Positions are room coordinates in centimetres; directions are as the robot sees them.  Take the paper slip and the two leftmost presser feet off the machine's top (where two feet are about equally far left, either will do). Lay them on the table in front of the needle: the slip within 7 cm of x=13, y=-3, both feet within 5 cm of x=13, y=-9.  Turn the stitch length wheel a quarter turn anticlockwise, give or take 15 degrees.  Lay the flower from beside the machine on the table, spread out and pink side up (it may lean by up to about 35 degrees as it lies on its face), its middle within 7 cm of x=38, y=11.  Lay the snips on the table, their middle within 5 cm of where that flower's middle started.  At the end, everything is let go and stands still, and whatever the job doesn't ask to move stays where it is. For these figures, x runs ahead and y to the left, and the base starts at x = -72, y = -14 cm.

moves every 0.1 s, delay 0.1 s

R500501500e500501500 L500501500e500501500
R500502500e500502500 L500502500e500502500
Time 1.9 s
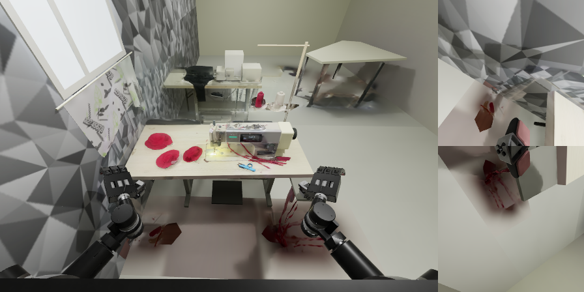C544 R624701371487565575599504514117e620654253 L379699371519563575598495479122e379654254 E500543

R500503500e500503500 L500503500e500503500
R500503500e500504500 L500503500e500504500
R500502500e501505500 L500502500e499505499
R499502500e501506500 L500502500e499506499
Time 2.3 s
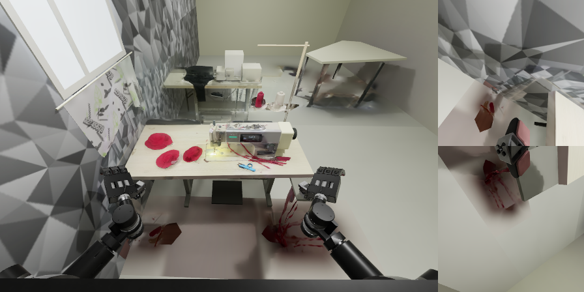C544 R624701371487565575599504514117e619655253 L379700372519563575598495479122e380655254 E500543

R500504500e500505500 L500504499e500505499
R500503500e500503500 L500503499e500504500
R500503500e500504500 L500503500e500504500
R500503500e501505500 L500502500e500505500
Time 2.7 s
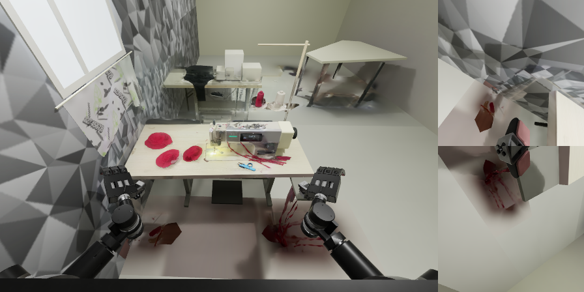C543 R627701377488565575599504513117e621654259 L381699379520563575598495479122e381654261 E500543

R500503500e501506500 L501502500e499506500
R500503501e500505500 L500504500e500505500
R500502500e500504500 L500503500e500504500
R500503500e501505500 L500503499e499505500
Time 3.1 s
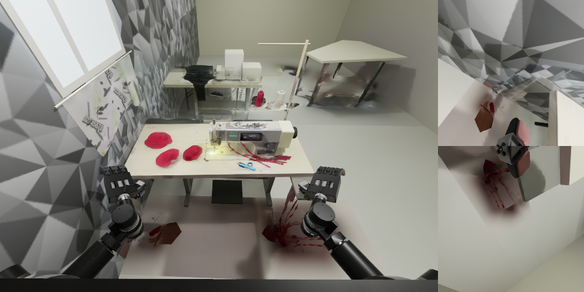C543 R627700377488565575599504513117e621654259 L381698379520563575598495479122e381654261 E500543

R500503500e501506500 L500502499e499506499
R500504500e500505500 L500503500e500505500
R500503500e500503500 L500503500e500503500
Re500503500 Le500503500
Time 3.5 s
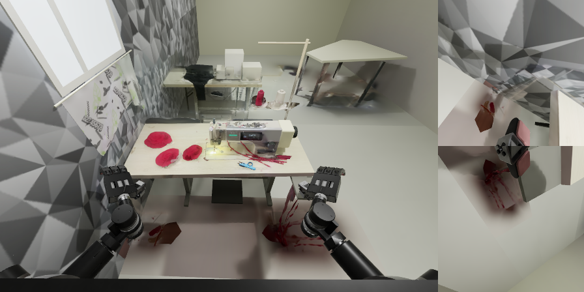C543 R627701373488565575599504512117e621654255 L382699377520563575597495478122e380654259 E500543

Re501503500 Le500503500
Re501503500 Le500503500
Re501503500 Le500503500
Re501503500 Le499503500
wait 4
R483491496500493502500 L515491501499505498470
R466482491499485503500 L530481502498509496470
R462480488499483504500 L533479501498510495478
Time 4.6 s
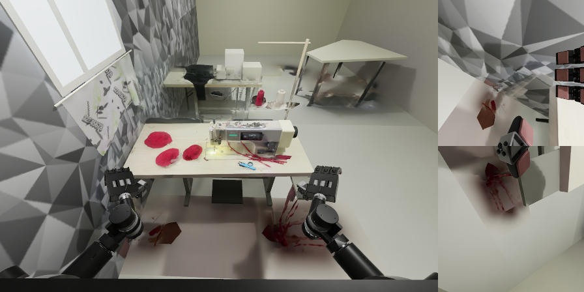C543 R621698372481565574598505520117e623654252 L387696377525564573596493473090e380654258 E500543

R462480488499483504500 L533479502498511494474
R462480488499484504500 L533479502498511494479
R462480488499484504500 L533478502498510495474
R462480488499483504500 L519488501499506497505
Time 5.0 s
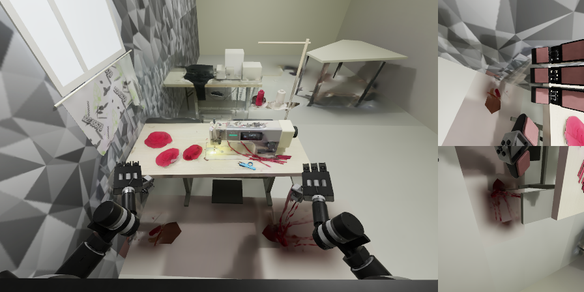C543 R604689367459564565589511544117e631654244 L401687378542564565589485458039e377654257 E500543

R463479489500483504500 L504497501
R463479489500483504500
R462480489499484504500
R462479490499484503500
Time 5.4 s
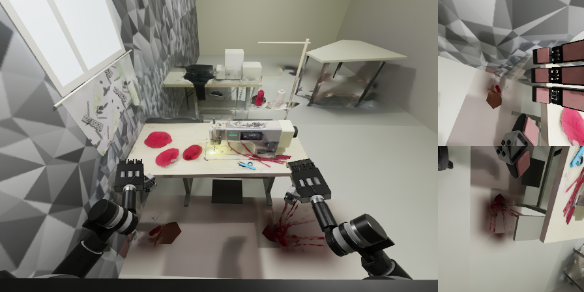C543 R587680362440562551574517565117e640652244 L404685378545563563588483455042e377654257 E500543

R462478490499483503500
R463479490499483504500
R463479490499483504500
R462479490500483503500
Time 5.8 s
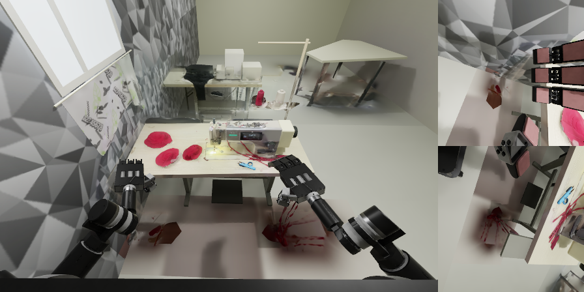C543 R570671358426559532553522582117e648647252 L404685378545563563588483455042e377654257 E500543

R462478490500484503500
R462478490499484504500
R462479490499483504500
R462479491500483503500
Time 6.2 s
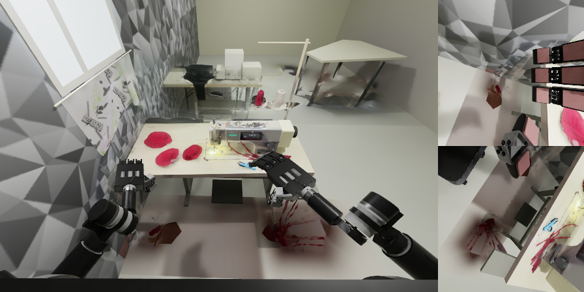C543 R553662353417555511530526592117e654640264 L404685378545563563588483455042e377654257 E500543

R462479491500483503500
R462478491499483504500
R462478491499483504500
R479488495500491501500e496489519
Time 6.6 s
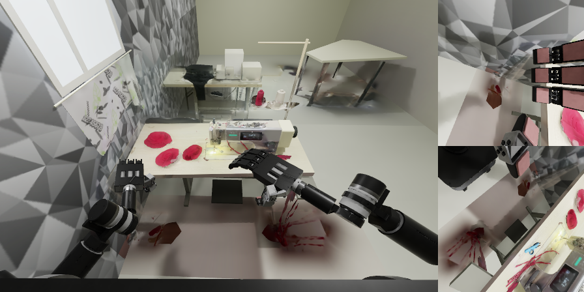C543 R536653348414550488503528596117e657631279 L404685378545563563588483455042e377654257 E500543

R496498500e496502501
hold
hold
hold
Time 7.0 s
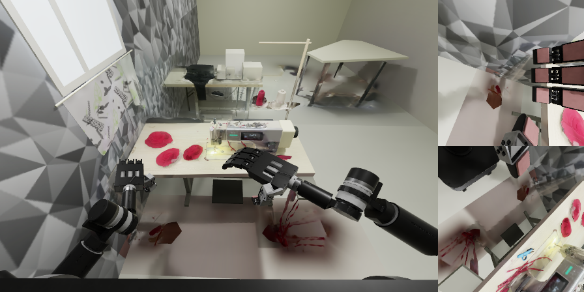C543 R533651348415550485499528596117e656629283 L404685378545563563588483455042e377654258 E500543

B505500499
B510501499
B515501499
B519501499
B521501499
B522502499
B522502499
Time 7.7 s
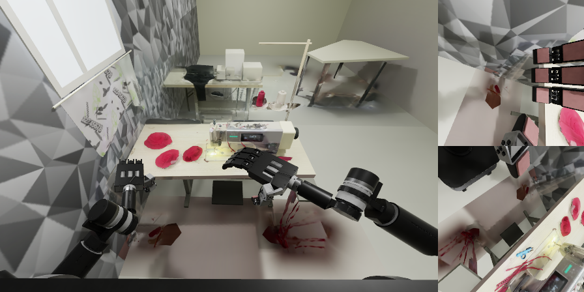C543 R528651352415550483497528596117e652629289 L399684380544563564588483456042e373654259 E500543

B522502499
B522502499
B522503499
B522503499
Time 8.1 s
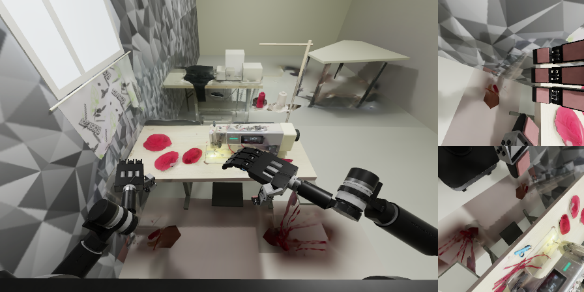C543 R531650350415550484498528596117e655628287 L402683379544563564588483456042e376653258 E500543

B523503499
B523503499
B523503499
B523502499
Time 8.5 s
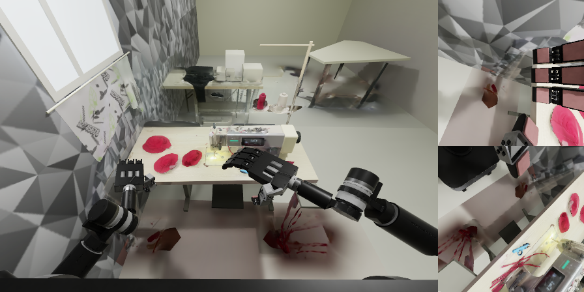C543 R528652348415550484498528596117e652629284 L400685377544563564588483456042e374654256 E500543

B522502499
B522502499
B522503499
B522503498
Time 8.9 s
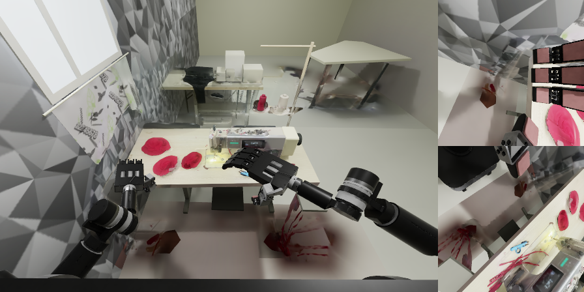C543 R532652350415550484498528596117e656629287 L403685379544563564588483456042e377654258 E500543

B522503499
B522503499
B522502499
B522502499
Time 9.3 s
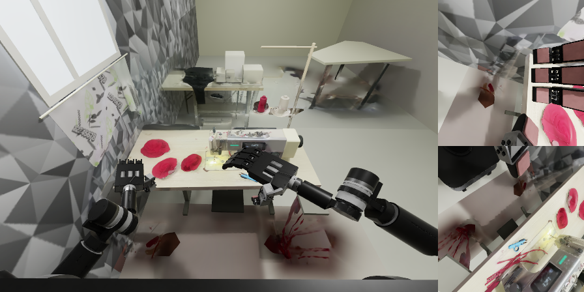C543 R531650352415550485499528596117e654628287 L402683382545563563588483455042e375653262 E500543

B522502499
B523503499
B523503499
B523503499
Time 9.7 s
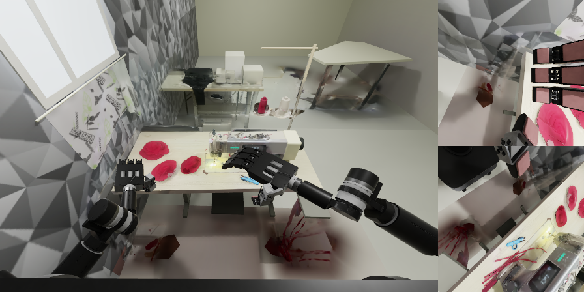C542 R535648350415550484498528596117e660626287 L407681379544563564588483456042e381651258 E500543

B523503499
B522503498
B522503499
B522502499
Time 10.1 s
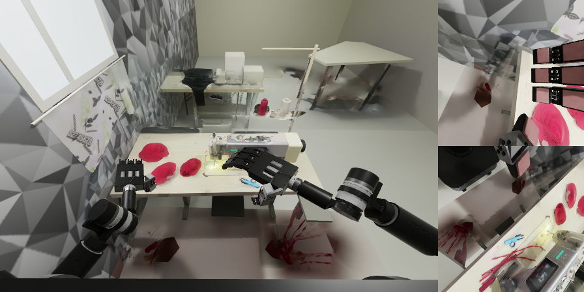C543 R533652351415550484498528596117e657630287 L405685381545563563588483455042e378655260 E500543

B522502499
B522502499
B522503499
B522503499
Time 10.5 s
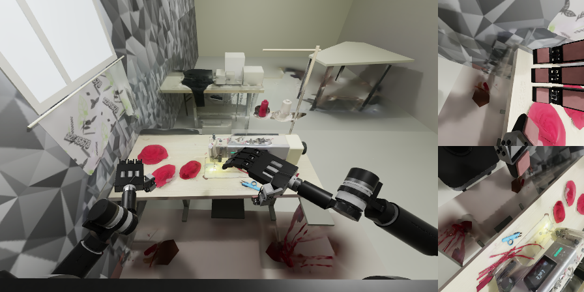C543 R533652349414550485500528596117e655629283 L404685381546563563587483454042e376654260 E500543

B522503498
B523503499
B523502499
B523502499
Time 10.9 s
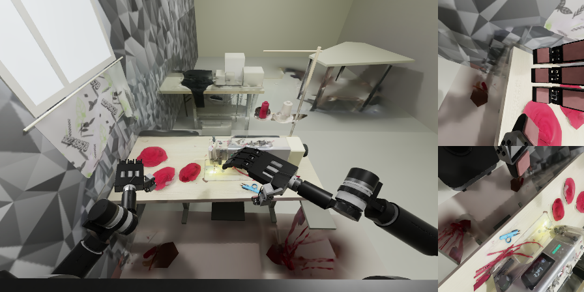C543 R532651351415550483497528596117e656629288 L403685379544563564588483456042e378654258 E500543

B523502499
B522503499
B522503499
B522503499
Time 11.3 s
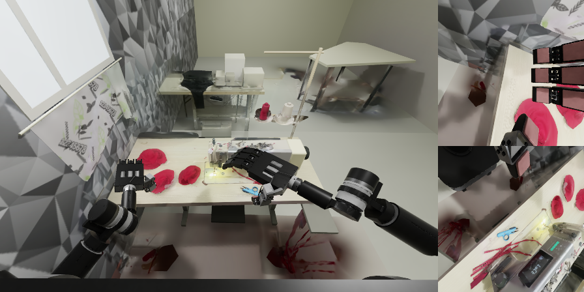C544 R530650350415550484498528596117e655628286 L402683379544563564588483456042e376653258 E500543

B522503499
B522503499
B522502498
B522502498
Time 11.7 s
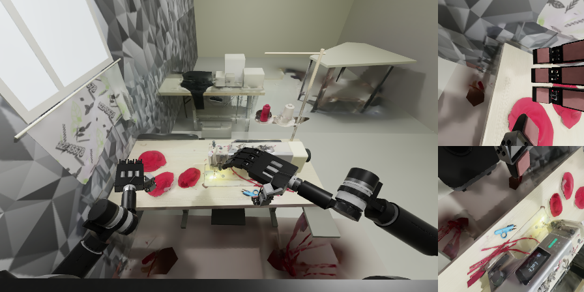C543 R530653350415550484498528596117e654630286 L402686379545563563588483455042e375655259 E500543

B522502499
B522503499
B523503499
B523503499
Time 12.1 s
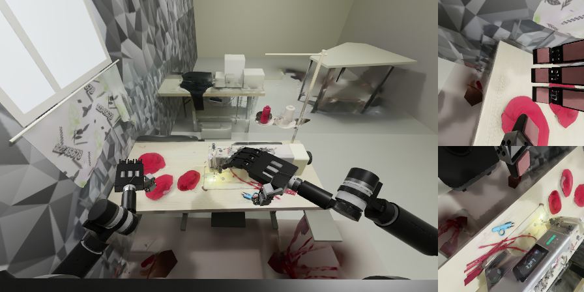C543 R531652351415550483497528596117e656629288 L402685380544563564588483456042e377654259 E500543

B523503499
B523503499
B522502499
B522502499
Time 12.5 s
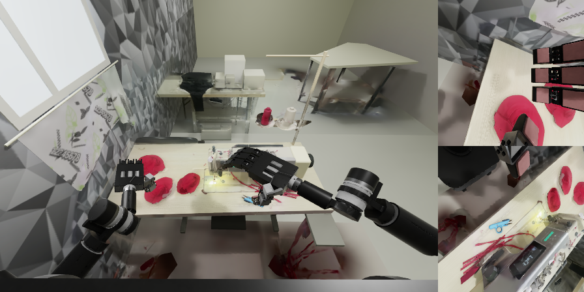C543 R529654350415550484498528596117e652631285 L400687379545563563588483455042e373656259 E500543

B522502499
B522503499
B522503499
B522503499
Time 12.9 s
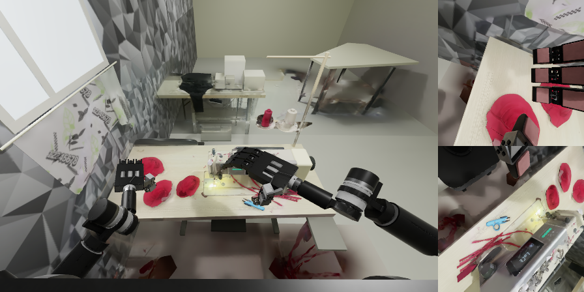C543 R531654349415550483497528596117e655632286 L402688377544563564588483456042e377657256 E500543

B522503499
B522503498
B522502498
B523502499
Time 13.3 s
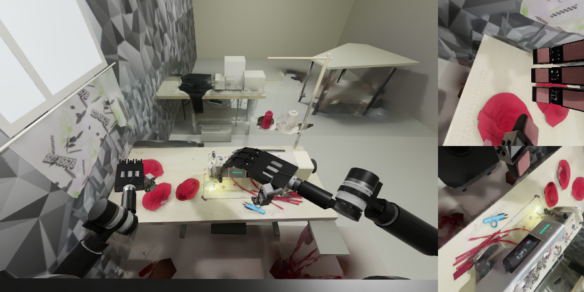C543 R531652352415550483497528596117e656630289 L402686380544563564588483456042e377655259 E500543

B523502499
B523503499
B522503499
B522503499
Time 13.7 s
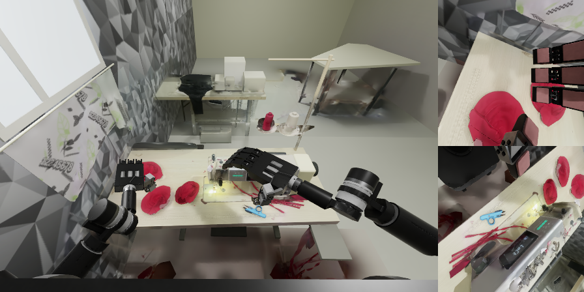C543 R531650352415550484499528596117e654628287 L402684382545563563588483455042e375653261 E500543

B522503499
B522503499
B522502499
B522502499
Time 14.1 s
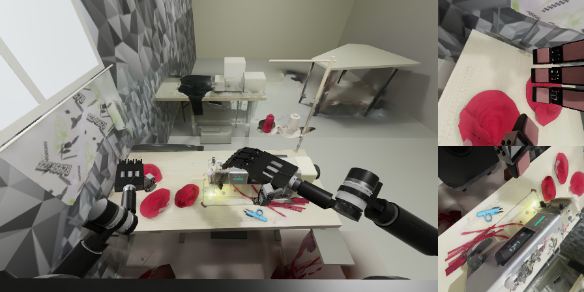C543 R535652352415550484498528596117e659629288 L406685381544563564588483456042e380654260 E500543

B522502499
B522503499
B523503498
B523503498
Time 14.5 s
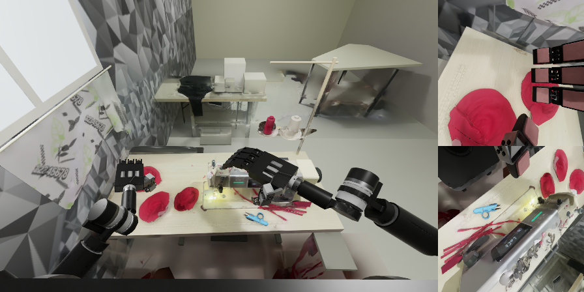C543 R531653350415550483497528596117e655630287 L402686379544563564588483456042e377655258 E500543

B523503499
B523502499
B522502499
B522502499
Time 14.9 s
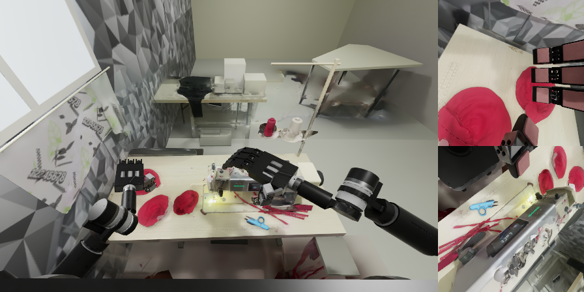C543 R532651352415550484498528596117e655629287 L403685382545563563588483455042e376654261 E500543

B522503499
B522503499
B522503499
B522503499
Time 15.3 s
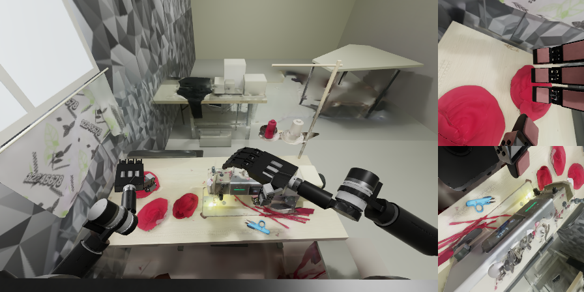C543 R531649352414550485499528596117e654626287 L403682383545563563587483454042e374651263 E500543

B522503499
B522503499
B523502499
B523502498
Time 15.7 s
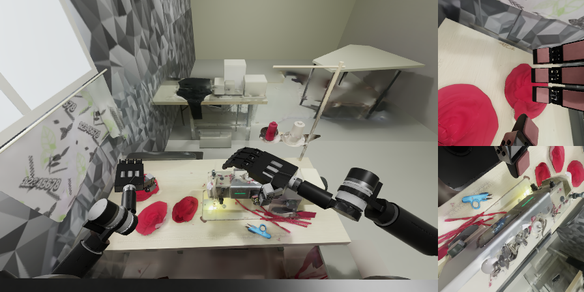C543 R528656347415550483497528596117e653633284 L399689375544563564588483456042e374658254 E500543

B523502499
B523503499
B522503499
B522503499
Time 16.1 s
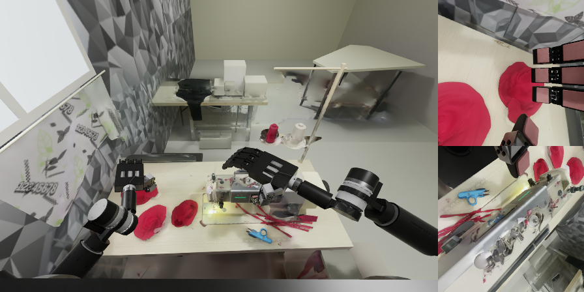C542 R532651352415550484498528596117e656629288 L404684382544563563588483456042e377654261 E500543

B522503499
B522502499
B522502499
B522502499
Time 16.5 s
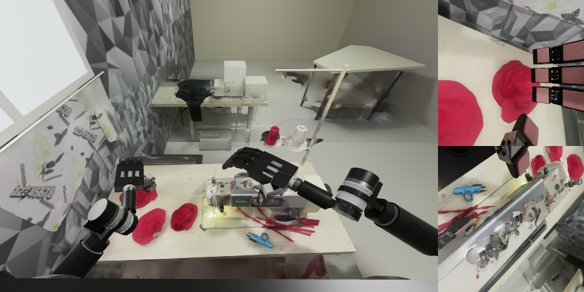C542 R531651356415550483497528596117e656629294 L402685383543563564589483457042e377654262 E500543

B522503499
B522503499
B522503498
B523503498
